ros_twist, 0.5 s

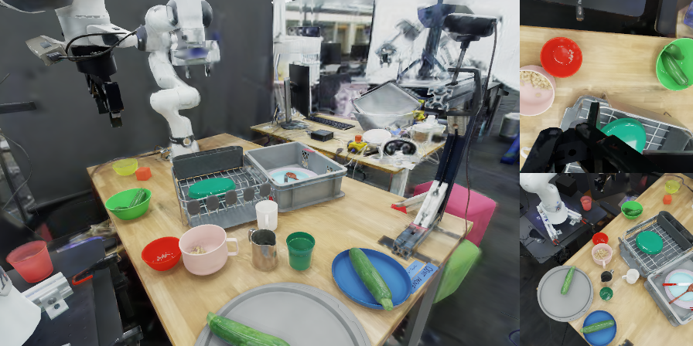R 293 194 405, -4 21 -98, -15 97 21, 89. Camera 241 -523 534, 50 75 -43, 82 -58 -5

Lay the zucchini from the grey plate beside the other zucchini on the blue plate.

twist: {linear: {x: 0.179, y: -0.187, z: -0.121}, angular: {x: -0.11, y: 0.02, z: -0.66}}
gripper: {position: 0.089}
